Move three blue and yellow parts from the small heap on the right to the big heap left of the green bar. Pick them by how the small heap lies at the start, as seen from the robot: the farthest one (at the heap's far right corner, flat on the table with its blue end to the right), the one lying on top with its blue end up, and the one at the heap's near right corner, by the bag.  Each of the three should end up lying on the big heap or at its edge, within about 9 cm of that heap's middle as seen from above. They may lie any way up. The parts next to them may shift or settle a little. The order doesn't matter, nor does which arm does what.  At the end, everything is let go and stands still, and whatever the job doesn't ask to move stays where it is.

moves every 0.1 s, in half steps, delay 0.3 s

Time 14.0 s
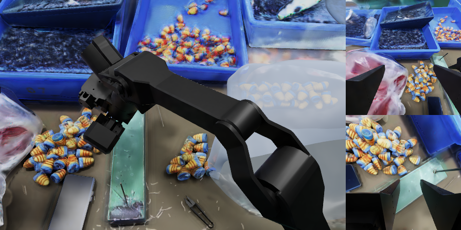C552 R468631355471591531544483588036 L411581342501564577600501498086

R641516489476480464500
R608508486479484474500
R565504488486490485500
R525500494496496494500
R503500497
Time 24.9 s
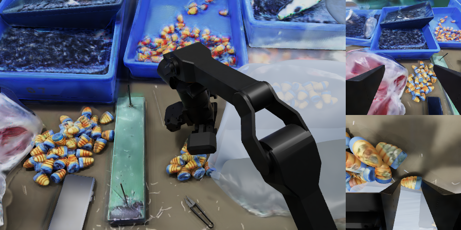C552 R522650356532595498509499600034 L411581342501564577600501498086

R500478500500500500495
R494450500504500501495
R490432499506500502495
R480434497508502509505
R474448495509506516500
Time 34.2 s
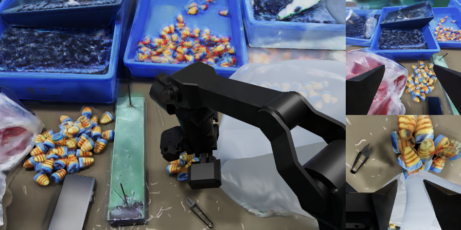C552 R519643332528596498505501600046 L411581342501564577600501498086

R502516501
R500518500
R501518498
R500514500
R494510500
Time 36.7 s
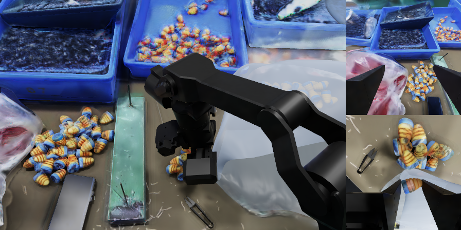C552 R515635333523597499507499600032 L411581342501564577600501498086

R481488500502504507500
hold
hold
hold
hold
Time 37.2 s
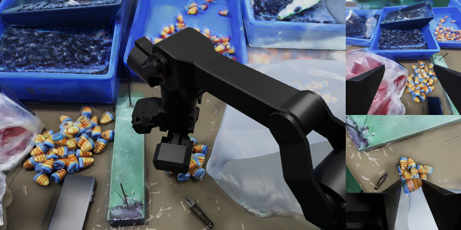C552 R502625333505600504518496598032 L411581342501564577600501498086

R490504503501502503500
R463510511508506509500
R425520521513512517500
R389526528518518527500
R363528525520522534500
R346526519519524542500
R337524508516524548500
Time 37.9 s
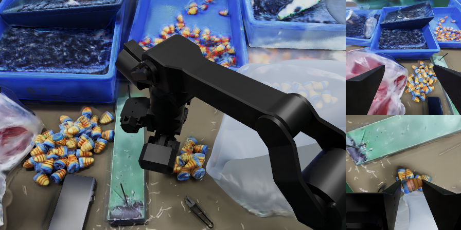C552 R492628336498599510524491597032 L411581342501564577600501498086

R338516498511522548500
R352510488505518546500
R373504482503514541500
R405502482501510534500
R442500484499506521500
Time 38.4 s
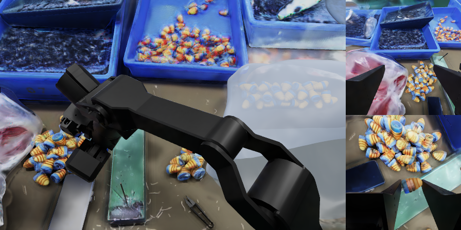C552 R454635338466590528547490588032 L411581342501564577600501498086

R477500494499504508500
R496498501
hold
hold
hold
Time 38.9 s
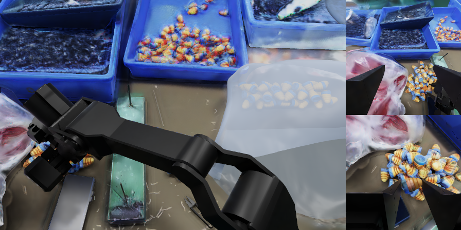C552 R437636335451582531553500585032 L411581342501564577600501498086

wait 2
R495512502
R490520505
R488528504
R493518502
R499512504
R499512502
R502514501
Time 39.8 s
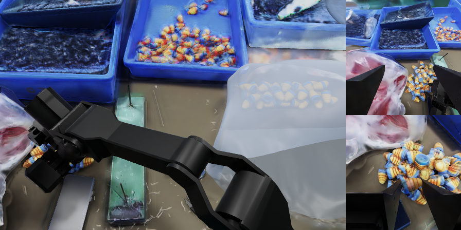C552 R435640336452582531554500584032 L411581342501564577600501498086

R500506500
R501506498500498500514
R500504500500498500513
R500502500498500499508
hold
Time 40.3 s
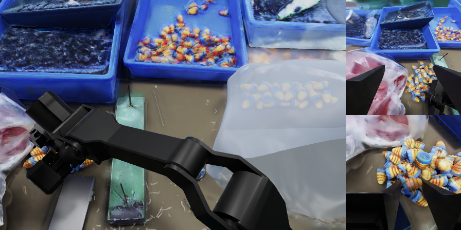C552 R435641336451582531554500584034 L411581342501564577600501498086

hold
hold
hold
hold
R508486494
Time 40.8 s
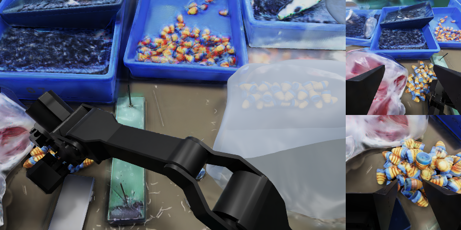C552 R435641336451582531554500584044 L411581342501564577600501498086

R513466492
R532446481502500501540
R550434471502500501540
R562430460500500500528
R567430457500500500506
R543458474
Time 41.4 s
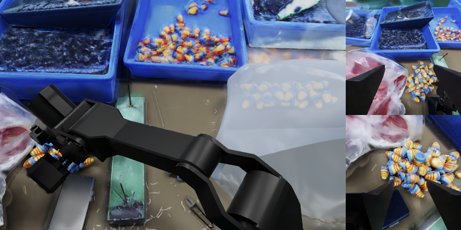C552 R440634333451582531554500584069 L411581342501564577600501498086

R513486492
hold
hold
hold
hold
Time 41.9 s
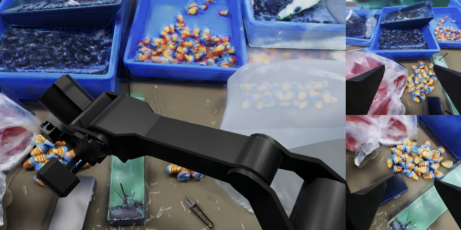C552 R449623327451582531554500584086 L411581342501564577600501498086

hold
hold
hold
hold
hold
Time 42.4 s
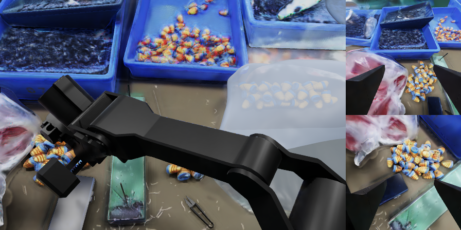C552 R449623327451582531553500585086 L411581342501564577600501498086

hold
hold
hold
hold
hold
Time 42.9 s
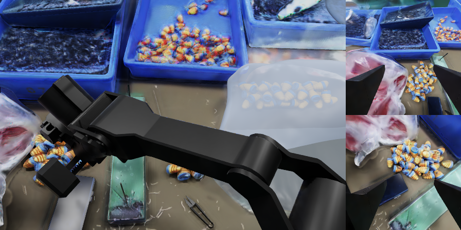C552 R449623327451582531553500585086 L411581342501564577600501498086

done
